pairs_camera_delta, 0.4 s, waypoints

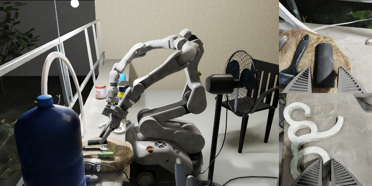R -224 188 1969, -7 99 -14, -99 -5 15, 18. L -232 279 1530, -56 80 21, -15 -34 93, 65. Camera 877, 0 -94 -34

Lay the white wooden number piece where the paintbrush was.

R: position x=-14 y=-57 z=+34 rotation rx=+0.2 ry=+0.1 rz=+0.3 grip=-12 | L: position x=+1 y=-57 z=-22 rotation rx=+0.8 ry=+1.5 rz=-3.9 grip=+2
